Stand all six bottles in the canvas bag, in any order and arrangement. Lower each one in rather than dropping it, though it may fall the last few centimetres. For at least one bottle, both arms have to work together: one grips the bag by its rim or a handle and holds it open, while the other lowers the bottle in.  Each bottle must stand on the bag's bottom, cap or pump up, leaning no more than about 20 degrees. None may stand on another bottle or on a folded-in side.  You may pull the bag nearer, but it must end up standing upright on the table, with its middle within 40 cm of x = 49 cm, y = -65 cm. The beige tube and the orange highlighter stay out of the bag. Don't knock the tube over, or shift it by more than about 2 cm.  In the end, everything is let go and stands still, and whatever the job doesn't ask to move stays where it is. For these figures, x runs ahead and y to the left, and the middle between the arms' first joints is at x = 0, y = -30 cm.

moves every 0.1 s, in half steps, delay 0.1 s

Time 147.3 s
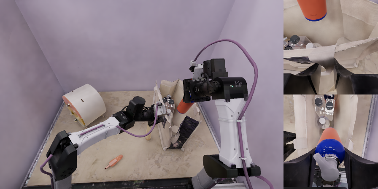C545 R558618360490576564599500515055 L532651355593529522515524404024

R502596524475498490490 L500494502
R500594522481498491490 L502494502
R501594520485498491490 L502494500
R501578514487496491490 L502494500
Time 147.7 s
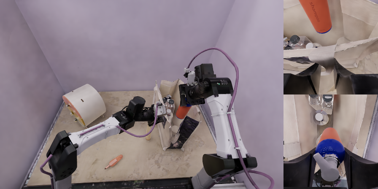C545 R558630363492582557599500515055 L532651355593529522515524404024

R502574506491496491490 L500494502
R502566504495496492490 L500494502
R500582504494496494490 L500494502
R498590502492496493490 L502494500
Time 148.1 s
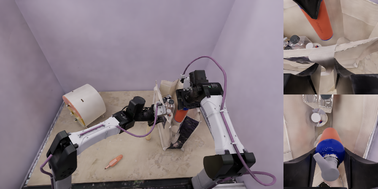C545 R558643366493585552599499515055 L532651355593529522515524404024

R494588504494496496490 L502494500
R492584503 L502494500
R490580501 L500496500
R488580499500498500490 L500496502
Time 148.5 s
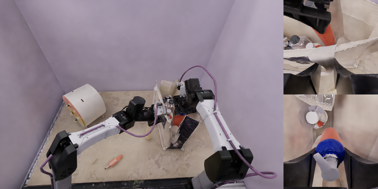C545 R557656367493586550599499516055 L532651355593529522515524404024

R488578499 L500496502
R486576499 L502496500
R488554497 L502496500
R488550495 L502496500
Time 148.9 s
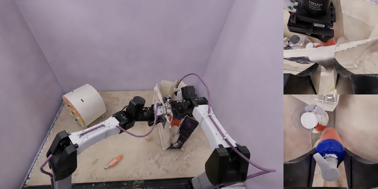C545 R556667368492586550599499517055 L532651355593529522515524404024

R490544493498500500490 L500496502
R493544491 L500496502
R493544487 L500496502
R493542487 L500496500
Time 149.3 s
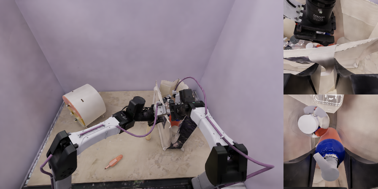C545 R555671369492585552599499517055 L532651355593529522515524404024

R493544485 L500496502
R493540485494500502490 L500496502
R493538485494500502490 L500496502
R495536486494500502490 L502496500
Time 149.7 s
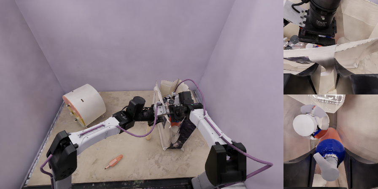C545 R555675369492585552599499516055 L532651355593529522515524404024

R495538486494500500490 L502496500
R495538486494500500490
R495532484492500499490
R493528483492500501490
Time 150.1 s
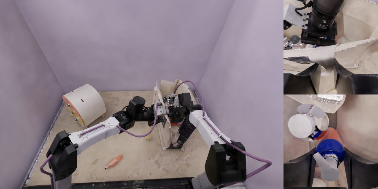C545 R555677369493585552599499516055 L532651355593529522515524404024

R493524483492498501490
R493524483492498501490
R495524484492500499490
R495524484492500499490
R495522484492500499490
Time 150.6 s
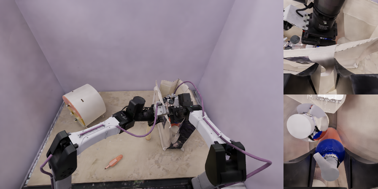C545 R555678369493585552599499516055 L532651355593529522515524404024

R497516486494500500490
R499510490
R501506492
R500506494
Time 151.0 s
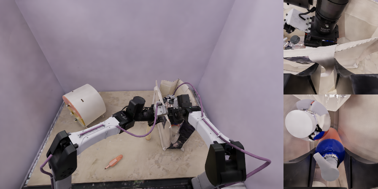C545 R554679368492586551599499516055 L532650355593529522515525404024

R500506494
R500506494
R500506494
R500504494
R500506494
R500504494
R500504494
R500504494
R500504494
R500504494
R500504494
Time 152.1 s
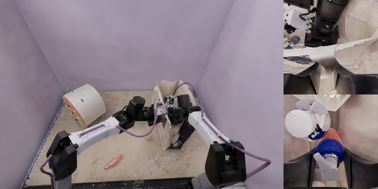C545 R554679368492586551599499516055 L532650355593529522515525404024

R500504494
R500504494
R500504496
R500504496
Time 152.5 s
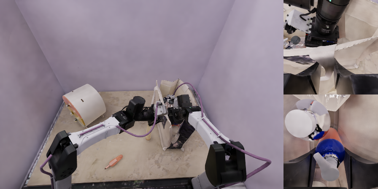C545 R554679368492586551599499516055 L532650355593529522515525404024

R500504496
R500504496
R500504496
R500504496
R500504496496498500514
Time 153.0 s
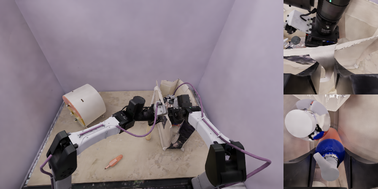C545 R554679368492586551599499516055 L532650355593528522515525404024

R500504496496498500514
R500504496496500500513
hold
R502500504
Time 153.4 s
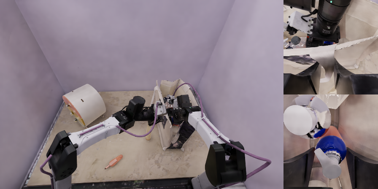C545 R554680367492587549599500516067 L532650355593528522515525404024

R502498506
R502496506
R502474504
R502454500
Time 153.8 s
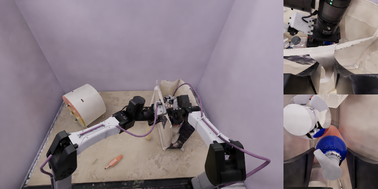C545 R554680366492587548599500516067 L532650355593528522515525404024

R502424496
R502402496506500500500
R505388492506500500500 L506502500
R507384486 L514504501
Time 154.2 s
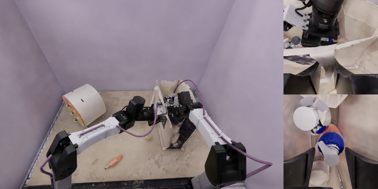C545 R554671367492587548599500516067 L532650355593528522515525404024

R507392482 L520504501
R515394485504500498500 L526504504
R523398486502500494500 L532504504
R529396490503498492500 L534514504
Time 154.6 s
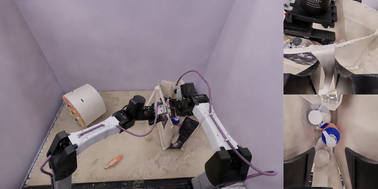C545 R554657366492586550599500516067 L533647355594527523515526405025

R525430494500498494500 L528532504
R523438488500498494500 L526540504494498504500
R519436481500498496500 L526540504494498506500
R517412485504498498500 L528542504494498506500
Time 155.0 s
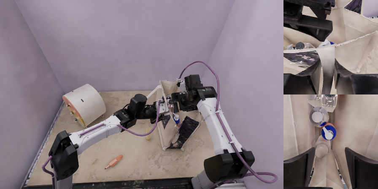C545 R556645365493586551599498516067 L535645356594525523515528405025

R515424491506498498500 L526542504494498506500
R513428487512500501500 L522542502494498506528
R507432480514500501500 L518542501492498505528
R507428484518500503500 L516552501489498507521
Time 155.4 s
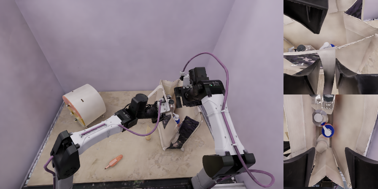C545 R557634364493583555599498516067 L538640356595520523516531406051

R500424494534500506500 L488578497485498515500
R496434500543502509500 L465590491481498519500
R496430506545502509500 L435590487481498519500
R493416516547504509500 L415580484483498517500
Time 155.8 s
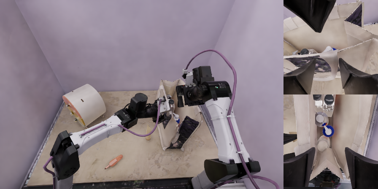C545 R557627361492577564599498515067 L536643355595521522515530406052

R494412530543504509500 L411554490487498513500
R496436528532502506500 L420542494491498509500
R496450522524502504500 L436548493489500511500
R497456518520500503500 L447566490487502515500
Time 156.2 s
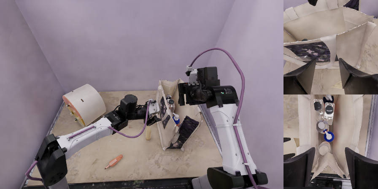C545 R556622363491569572599499514067 L525640354595519524518530406052

R499458514520500503500 L454576493485502517500
R497460514518500503500 L458578493485500517500
R499462514518500503500 L462574493487500517500
R499464510516500503500 L465570491487500517500
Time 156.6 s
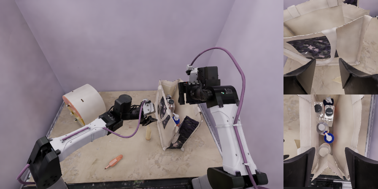C545 R556620364491567574599499513067 L520641353595520523517529406052

R500474506512500503500 L466568494487500515500
R500484502508500501500 L464570495487498515500
R500492498 L468574496485498517500
R502498498 L474574496485498517500
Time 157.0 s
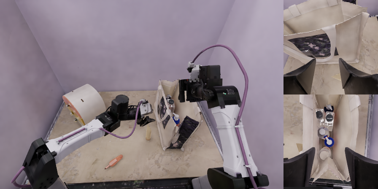C545 R556616365490562578599499514067 L518641353595520523517530406052

L480572497485500517500
R502508498 L482574497485500517500
R500508500 L482574497485500517500
R500508500 L482574497485498517500
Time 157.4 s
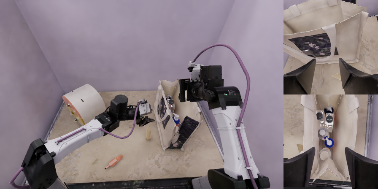C545 R556615365490561578599499514067 L517641353595520523516530406052

R502508500 L482568497485498515500
R502508500 L488554497487498513500
R500508500 L494532500491500509500
R500508500 L498518500496500506500
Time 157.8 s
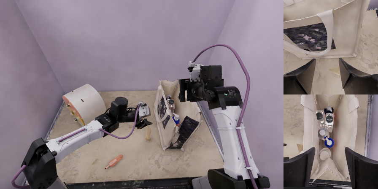C545 R556615365490561578599499514067 L515648352594526522515525405052

R500508500 L500510502
R500508500 L502506502
R500508500 L504504504
R500508500 L504502504
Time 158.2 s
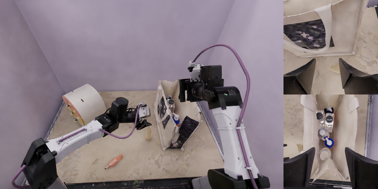C545 R556616365490561578599499514067 L514649352593528522515525404052

R500506500 L504502504
R500504500 L504502504
L504500504
L504498504
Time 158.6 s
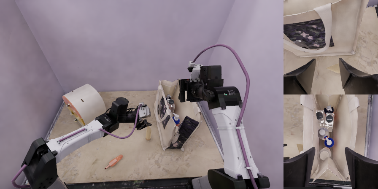C545 R556616365490562578599499514067 L515650352593529522515524404052

L502494502
L502492502
L502490502
L502490502
L502490502
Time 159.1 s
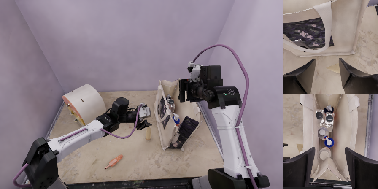C545 R556616365490562578599499514067 L515650352593529521515524404052

L502492500
L500496500
hold
hold
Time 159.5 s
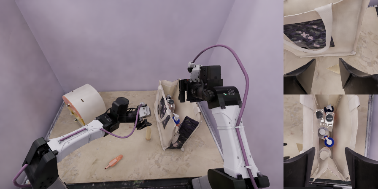C545 R556617365490563577599499514067 L515650352593528522515524404052

hold
hold
hold
hold
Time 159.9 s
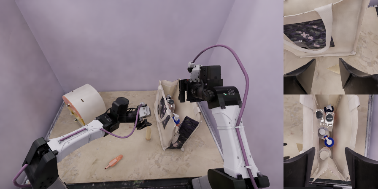C545 R556617365490563577599499514067 L515649352593528522515524404052

hold
hold
hold
hold
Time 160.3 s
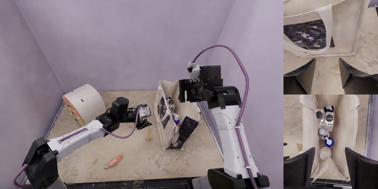C545 R556617365490563577599499514067 L515649352594528522515525404052

hold
hold
hold
hold
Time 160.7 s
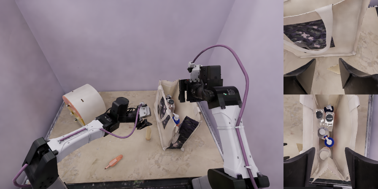C545 R556617365490563577599499514067 L515649352594528522515525404052

done
